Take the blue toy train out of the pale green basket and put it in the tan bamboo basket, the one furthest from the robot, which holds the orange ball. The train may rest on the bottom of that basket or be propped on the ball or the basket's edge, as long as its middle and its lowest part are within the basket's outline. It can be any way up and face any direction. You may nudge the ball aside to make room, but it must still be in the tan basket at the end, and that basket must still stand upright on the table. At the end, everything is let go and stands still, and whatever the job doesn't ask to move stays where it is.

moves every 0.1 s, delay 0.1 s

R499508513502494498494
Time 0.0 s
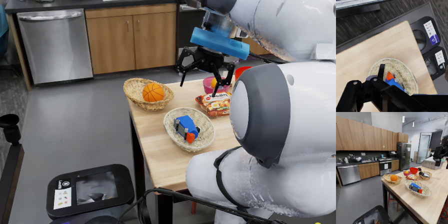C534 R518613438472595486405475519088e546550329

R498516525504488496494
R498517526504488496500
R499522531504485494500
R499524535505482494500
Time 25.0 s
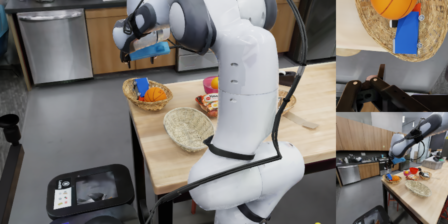C534 R472638533493592539405505469088e527548405

hold
hold
hold
hold
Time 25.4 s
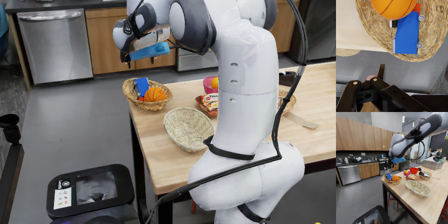C534 R472638533493592539405505469088e527548405

hold
hold
hold
hold
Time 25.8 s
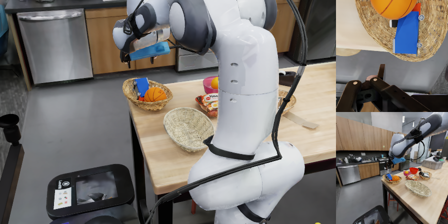C534 R472638533493592539405505469088e527548405

hold
hold
hold
hold
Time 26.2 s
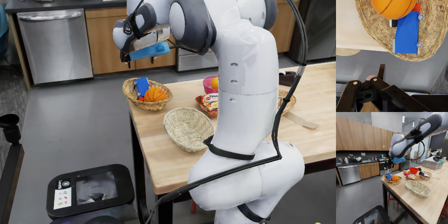C534 R472638533492592539405505469088e527548405

done
